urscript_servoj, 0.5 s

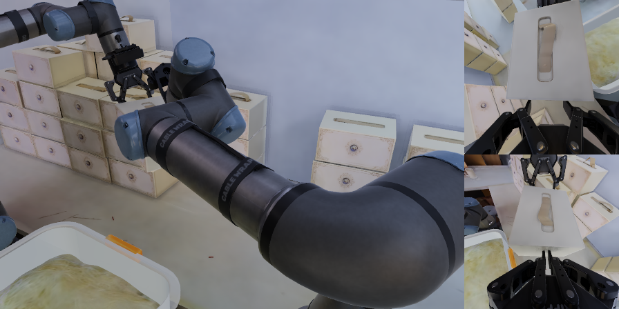R joints -17 -71 -110 -52 81 -1, 314 -52 414, 33 52 -79, 92 -38 14, 9. L joints -100 -82 -89 -94 69 103, 408 173 410, 2 -37 -93, -91 37 -16, 73. Camera -316 -666 831, 72 51 -47, 58 -82 0
servoj([-0.2970, -1.2474, -1.9144, -0.9104, 1.4080, -0.0124]) # right
rq_move(228) # right
servoj([-1.7374, -1.4359, -1.5506, -1.6378, 1.2027, 1.8007]) # left
rq_move(44) # left

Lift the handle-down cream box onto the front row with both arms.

servoj([-0.5494, -1.6319, -1.6217, -0.5512, 1.7995, -0.3525]) # right
rq_move(227) # right
servoj([-1.4286, -1.4246, -1.4007, -1.8284, 1.1899, 1.8835]) # left
rq_move(45) # left
